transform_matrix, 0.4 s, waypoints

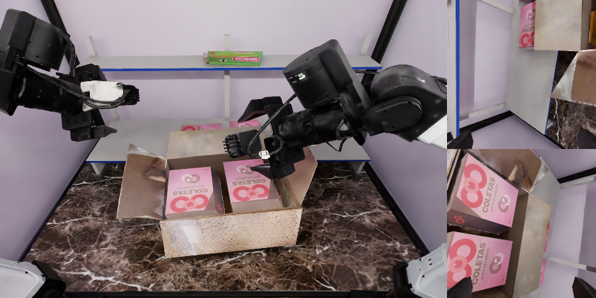R 185 -50 362, 46 63 -63, 65 24 72, 90. L 278 258 385, 72 -23 -65, -69 -12 -71, 91. Camera -173 0 653, 76 1 -65, 0 -100 -1
right matrix: -0.602 0.652 0.461 0.185 0.740 0.238 0.629 -0.050 0.300 0.720 -0.626 0.362; gripper: 0.090
left matrix: -0.087 -0.690 0.719 0.278 -0.965 -0.122 -0.234 0.258 0.249 -0.714 -0.655 0.385; gripper: 0.091

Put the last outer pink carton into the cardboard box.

right matrix: -0.602 0.651 0.462 0.183 0.755 0.277 0.594 -0.058 0.259 0.706 -0.659 0.356
left matrix: -0.083 -0.692 0.717 0.278 -0.964 -0.126 -0.234 0.258 0.252 -0.711 -0.657 0.385
